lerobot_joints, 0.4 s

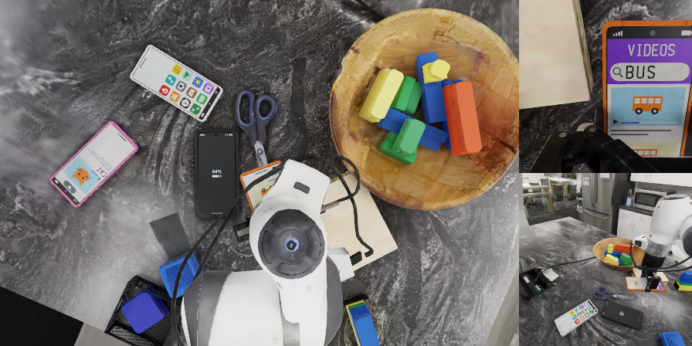R joints 15 -12 5 -139 1 128 -16, 433 153 110, 0 0 -100, -55 83 0, 76. Camera 499 204 972, -1 -1 -100, 25 -97 0
{"j1.pos": 14.7, "j2.pos": -12.3, "j3.pos": 4.7, "j4.pos": -139.5, "j5.pos": 1.2, "j6.pos": 127.8, "j7.pos": -16.0, "grip.pos": 86}

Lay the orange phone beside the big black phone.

{"j1.pos": 16.7, "j2.pos": -4.0, "j3.pos": 8.8, "j4.pos": -133.3, "j5.pos": 1.2, "j6.pos": 129.8, "j7.pos": -3.3, "grip.pos": 41}
